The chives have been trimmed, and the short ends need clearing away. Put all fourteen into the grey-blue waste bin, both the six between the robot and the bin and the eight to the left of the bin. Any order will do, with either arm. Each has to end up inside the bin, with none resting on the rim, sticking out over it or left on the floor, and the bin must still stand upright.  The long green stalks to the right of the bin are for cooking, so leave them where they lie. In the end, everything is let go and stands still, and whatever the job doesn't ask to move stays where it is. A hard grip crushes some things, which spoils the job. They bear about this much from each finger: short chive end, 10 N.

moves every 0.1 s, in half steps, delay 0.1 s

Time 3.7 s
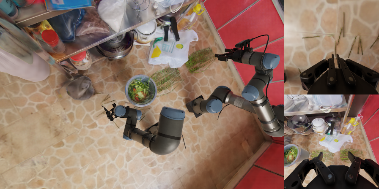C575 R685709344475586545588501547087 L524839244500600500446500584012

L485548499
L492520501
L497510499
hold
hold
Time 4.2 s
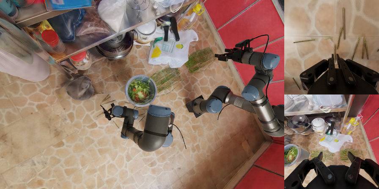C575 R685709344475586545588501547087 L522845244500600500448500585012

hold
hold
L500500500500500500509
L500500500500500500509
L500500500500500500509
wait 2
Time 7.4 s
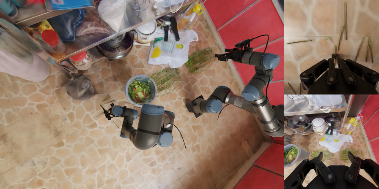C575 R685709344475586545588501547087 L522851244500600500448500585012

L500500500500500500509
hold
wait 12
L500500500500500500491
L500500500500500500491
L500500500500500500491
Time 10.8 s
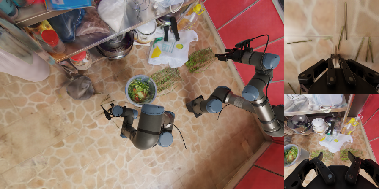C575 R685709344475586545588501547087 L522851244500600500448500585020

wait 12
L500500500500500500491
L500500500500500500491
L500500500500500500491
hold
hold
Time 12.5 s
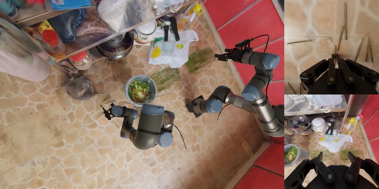C575 R685709344475586545588501547087 L522851244500600500448500585012

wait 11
L500502500500500500492
L500502500500500500492
L500502500500500500492
hold
L500496500
L500492500
L502480499
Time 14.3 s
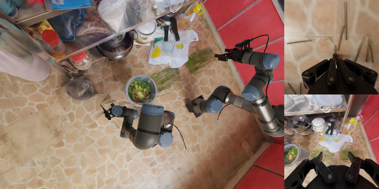C575 R685709344475586545588501547087 L522851244500600500448500585004

L504474500
L517458500
L530448502
L537448501
L535458502
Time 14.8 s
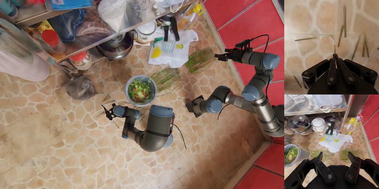C575 R685709344475586545588501547087 L526843244500600500448500585004

L520478501
L509490501
hold
hold
hold
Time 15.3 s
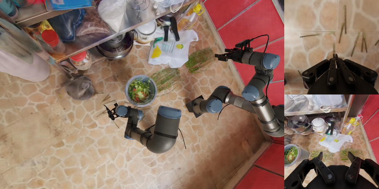C575 R685709344475586545588501547087 L529839245500600500448500585004

L500500500500500500516
L500500500500500500516
L500500500500500500516
hold
hold
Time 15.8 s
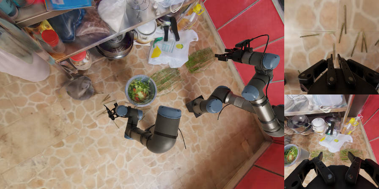C575 R685709344475586545588501547087 L529839245500600500448500585020

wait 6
L502514499
L501530497
L501538497
L501534497500504500500
L502518499
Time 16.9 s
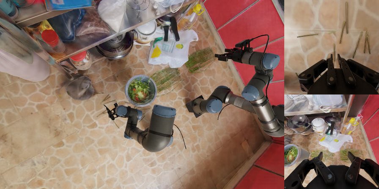C575 R685709344475586545588501547087 L529844244500600500448500586020

L500508500
hold
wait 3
L500512500500500500493
L500524500500500500493
L500530500500500500493
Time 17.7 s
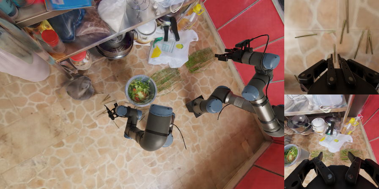C575 R685709344475586545588501547087 L529847244500600500450500586013

L500526500
L500518500
L500512500
L498506501
hold
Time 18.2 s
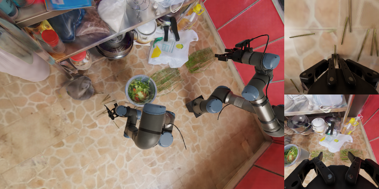C575 R685709344475586545588501547087 L529851244500600500450500586013

hold
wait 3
L500500500500500500490
L500500500500500500490
L500500500500500500490
hold
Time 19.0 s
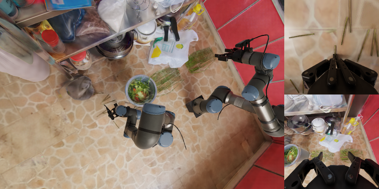C575 R685709344475586545588501547087 L529851244500600500449500586003

L500496500
L500494500
L502482499
L502474499
L511458496
L519448493
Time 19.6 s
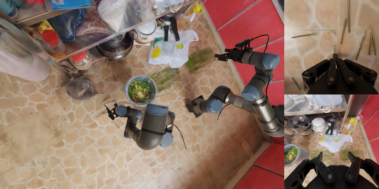C575 R685709344475586545588501547087 L529848244500600500449500586003

L523448492
L519456493
L513478495
L506490498
hold
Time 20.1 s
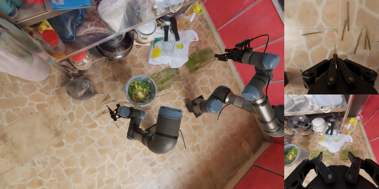C575 R685709344475586545588501547087 L533839243500600500449500586003

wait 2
L505482496
L508464493
L516416486
L522384479
L527354475
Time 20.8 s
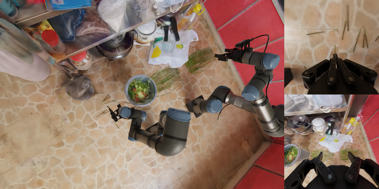C575 R685709344475586545588501547087 L536827241500600500449500586003

L529352474
L531350480
L533350486
L540352504
L547356517
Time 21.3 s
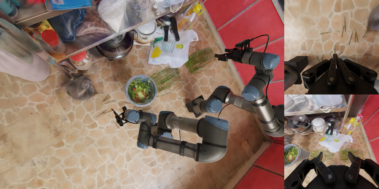C575 R685709344475586545588501547087 L543797237500600500449500586003

L558372549
L567386567
L574426596
L577456610
L571510619
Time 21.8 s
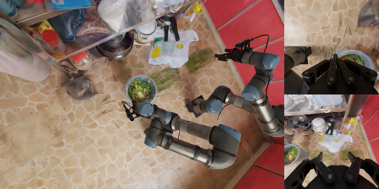C575 R685709344475586545588501547087 L558772254500600500449500586003

L564538617
L544574586
L528586560
L508574523
L502552510
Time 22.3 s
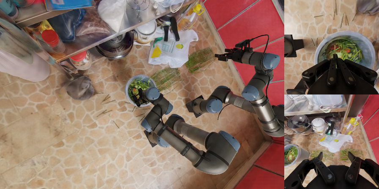C575 R685709344475586545588501547087 L568786272500600500450500586003

L499524498
L499512498
hold
hold
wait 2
L500500500500500500514
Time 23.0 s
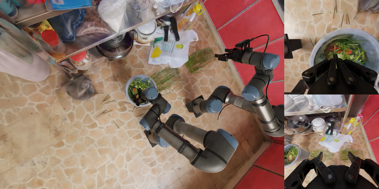C575 R685709344475586545588501547087 L567789272500600500449500586003

L500500500500500500511
L500500500500500500510
hold
hold
hold
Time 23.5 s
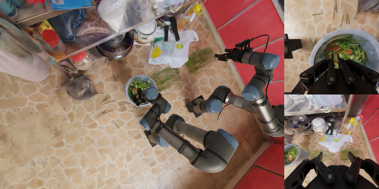C575 R685709344475586545588501547087 L567789272500600500449500586013

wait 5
L493482492
L486466484
L462436454500516500500
L445422431502532499500
L427442401502556499500
L426474393502570499500
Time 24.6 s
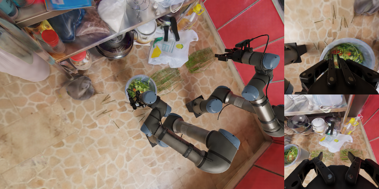C575 R685709344475586545588501547087 L559776260500600500465500594013

L427534388500580500500
L431566393501580502500
L440606405501574502500
L445618414500570500500
L453630424500564500500
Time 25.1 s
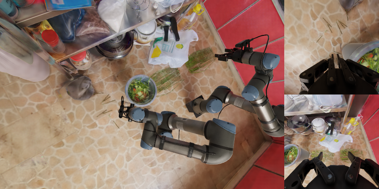C575 R685709344475586545588501547087 L543792237500600501524499597013

L454634427500562500500
L457636430500562500500
L457638430499562498500
L457636430500556500500
L458638432500550500500
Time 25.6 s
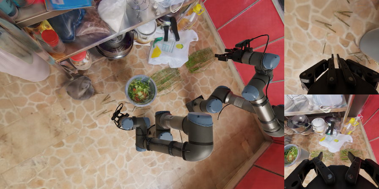C575 R685709344475586545588501547087 L534819223500600501563500577013

L463624441500536500500
L470612447499524498500
L480578463500510500500
L484554474
L491522488
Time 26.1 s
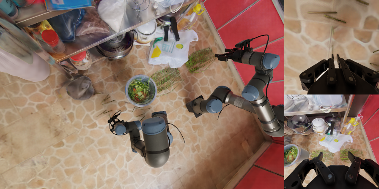C575 R685709344475586545588501547087 L527844211500600501579500561013

L496510495
hold
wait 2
L502512499500500500507
L501524497500500500507
L504530499500500500506
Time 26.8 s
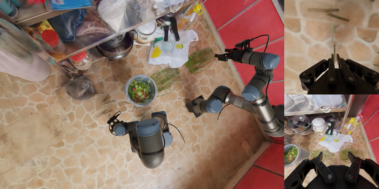C575 R685709344475586545588501547087 L526846210500600501579500561017

L502526499
L500516500
L500512500
L500506500
L500504500
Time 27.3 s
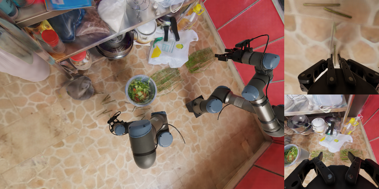C575 R685709344475586545588501547087 L526851210500600501579500561020

hold
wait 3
L500500500500500500493
L500500500500500500493
L500500500500500500493
hold
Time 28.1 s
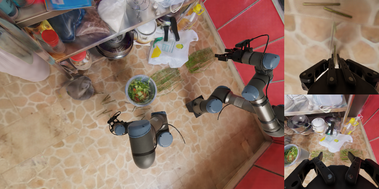C575 R685709344475586545588501547087 L526851210500600501579500561013

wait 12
L500500500500500500490
L500500500500500500490
L500500500500500500490
hold
L500498500
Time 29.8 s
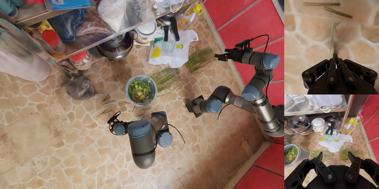C575 R685709344475586545588501547087 L526851210500600501579500561003

L500496500
L500492500
L500488500
L501478502
L501470504
L502460512
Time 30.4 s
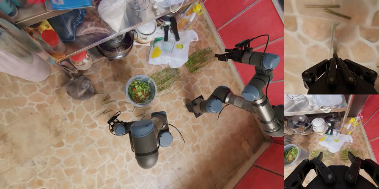C575 R685709344475586545588501547087 L526849210500600501579500561003

L503454520
L504456522
L503464520
L500480513
L500492506
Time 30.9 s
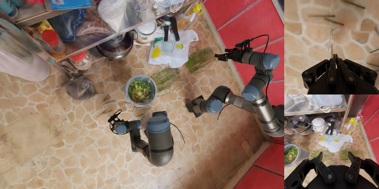C575 R685709344475586545588501547087 L527839214500600501579500561003

hold
hold
hold
L500500500500500500514
L500500500500500500511
L500500500500500500511
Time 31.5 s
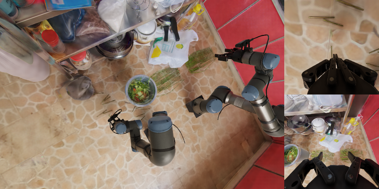C575 R685709344475586545588501547087 L527839214499600501579500561009

hold
hold
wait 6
L498514490
L497528480
L495536476
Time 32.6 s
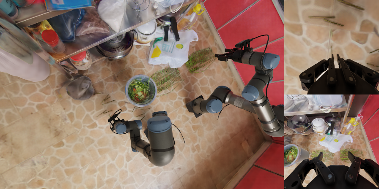C575 R685709344475586545588501547087 L527841213499600501579500561014

L496532478
L498518488
L498508494
hold
hold
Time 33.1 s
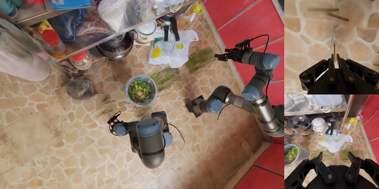C575 R685709344475586545588501547087 L526846210500600501579500561014

L500512500
L500524500
L500530500
L498526501
L498516501
L498512501
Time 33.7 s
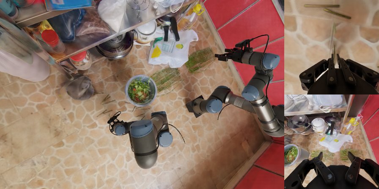C575 R685709344475586545588501547087 L526851210500600501579500561014

L500504500
L500504500
hold
hold
hold
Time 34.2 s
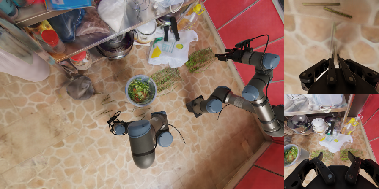C575 R685709344475586545588501547087 L526851210499600501579500561014

hold
L500500500500500500489
L500500500500500500489
L500500500500500500489
hold
hold
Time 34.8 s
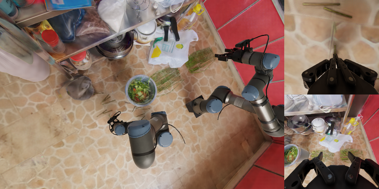C575 R685709344475586545588501547087 L526851210499600501579500561003

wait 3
L500498500
L500496500
L500490500
L500486500
L499478503
L500472504
L500460513
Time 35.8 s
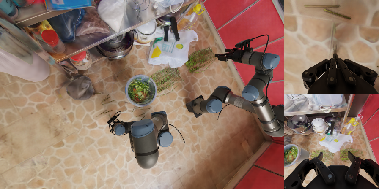C575 R685709344475586545588501547087 L526849210500600501579500561003

L503454520
L504456522
L503464520
L502480512
L500490506
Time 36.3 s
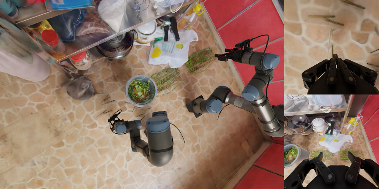C575 R685709344475586545588501547087 L527839214500600501579500561003

hold
hold
L500500500500500500514
L500500500500500500511
L500500500500500500511
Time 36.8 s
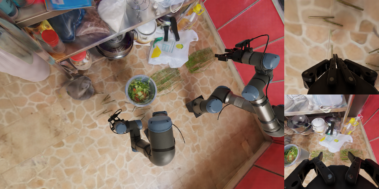C575 R685709344475586545588501547087 L527839214500600501579500561016

hold
hold
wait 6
L498514490
L499528481
L500536477
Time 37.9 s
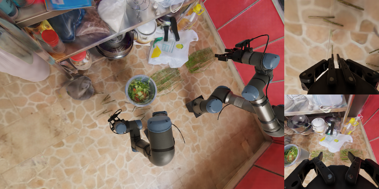C575 R685709344475586545588501547087 L527841213499600501579500561014

L502532478
L501520487
L502510495
hold
hold
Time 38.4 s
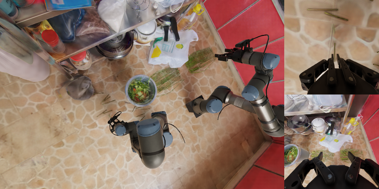C575 R685709344475586545588501547087 L527845210500600501579500561014

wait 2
L499514503
L498526505
L497530503
L499524503
L500516500
L500512500
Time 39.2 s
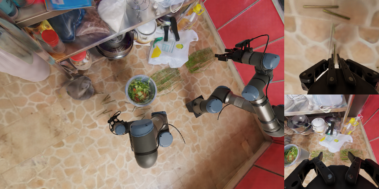C575 R685709344475586545588501547087 L527851211500600501579500561014

L498506501
L498504501
hold
L500500500
L500500500
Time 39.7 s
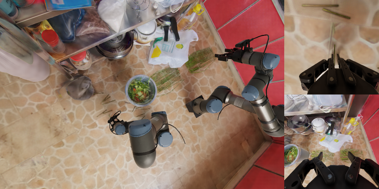C575 R685709344475586545588501547087 L527851211500600501579500561014

hold
hold
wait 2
L500502500
L500504500
hold
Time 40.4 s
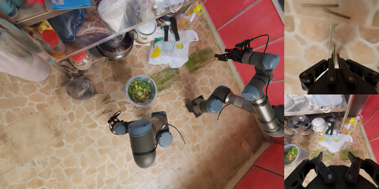C575 R685709344475586545588501547087 L527851211500600501579500561014

hold
hold
hold
L500500500500500500489
L500500500500500500489
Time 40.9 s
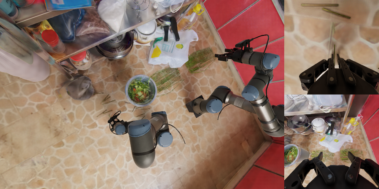C575 R685709344475586545588501547087 L527851211500600501579500561014

L500500500500500500489
hold
L500496500
L500494500
L500490500
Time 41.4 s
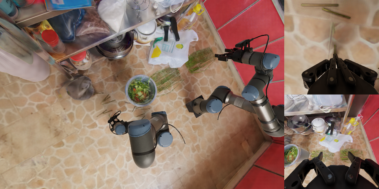C575 R685709344475586545588501547087 L527851211500600501579500561003

L500486500
L500486500
L500486500
L500492500
L500496500
